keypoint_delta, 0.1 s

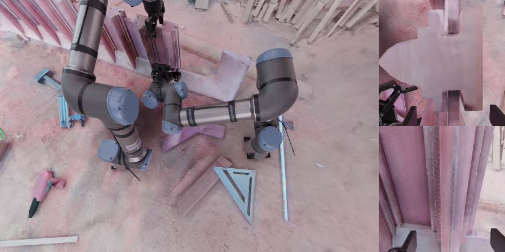R -114 837 629, 19 45 87, 98 -1 -21, 88. L -156 672 722, 0 100 -1, 34 1 94, 88. Camera 1112, -1 94 33, 100 1 0

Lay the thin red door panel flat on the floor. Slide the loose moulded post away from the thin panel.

R493537501499492503499493503 L500500500
